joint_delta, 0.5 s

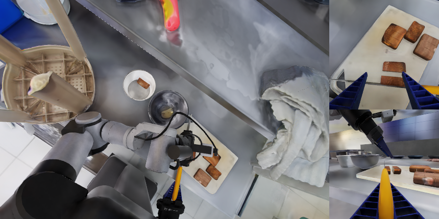R joints 36 -27 41 -87 -13 -68 -105, 151 -122 34, 91 35 21, 36 -93 0, 19. L joints -36 20 -39 -127 34 88 83, 314 -83 86, 30 -58 -76, -89 -45 -1, 71. Camera 213 147 760, 24 -5 -97, 56 -81 18

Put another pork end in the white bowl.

R500500500500500500500481 L465500463531520475500501
